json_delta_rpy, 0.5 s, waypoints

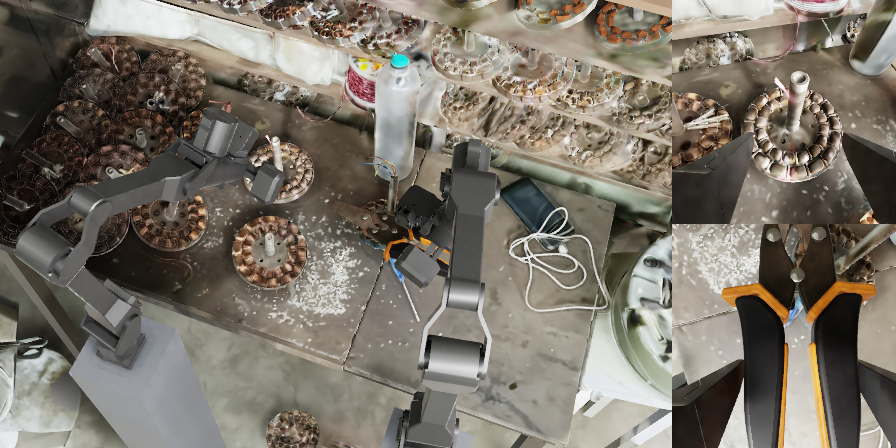R 292 -180 161, 9 26 -96, 96 -27 2, 73. L 377 170 127, 72 -21 -67, -27 -96 1, 66. Camera -371 -259 1313, 49 18 -86, 35 -94 0

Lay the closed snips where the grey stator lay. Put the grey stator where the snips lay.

{"right": {"position": {"x": 0.9, "y": 3.0, "z": 1.5}, "rotation": {"roll": -1.0, "pitch": 0.8, "yaw": 1.6}, "grip": 0.38}, "left": {"position": {"x": 50.4, "y": -13.0, "z": -38.7}, "rotation": {"roll": 1.2, "pitch": -1.2, "yaw": 0.2}, "grip": 0.49}}
